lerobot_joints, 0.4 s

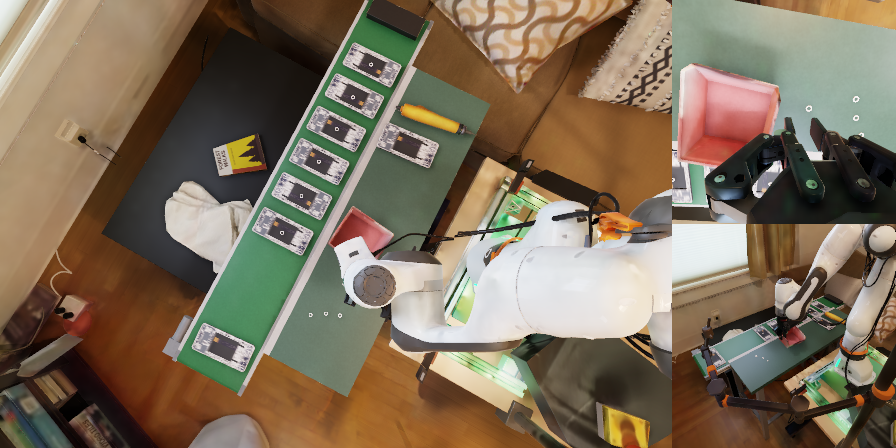R joints 25 -8 11 -162 3 155 23, 309 219 404, 2 1 -100, -16 99 1, 27. Camera 374 217 1407, 5 -8 -100, -85 -52 0
{"j1.pos": 25.0, "j2.pos": -8.3, "j3.pos": 11.3, "j4.pos": -161.6, "j5.pos": 3.4, "j6.pos": 155.4, "j7.pos": 23.5, "grip.pos": 30}

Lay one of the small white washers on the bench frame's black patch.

{"j1.pos": 27.4, "j2.pos": -0.9, "j3.pos": 16.4, "j4.pos": -155.5, "j5.pos": 0.0, "j6.pos": 155.4, "j7.pos": 35.1, "grip.pos": 31}
